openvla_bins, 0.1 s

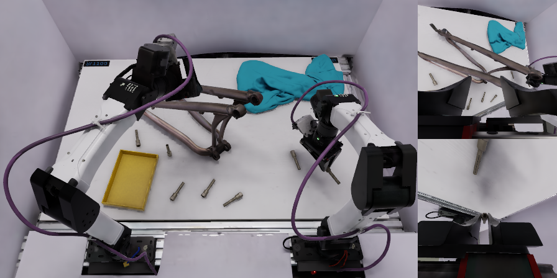R 360 81 939, 7 58 81, 81 -51 29, 18. L -63 -142 850, 38 -34 86, 90 -6 -42, 76. Camera 953, -2 -51 -86

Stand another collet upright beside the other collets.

128 128 128 128 128 128 0 121 134 128 121 124 126 124
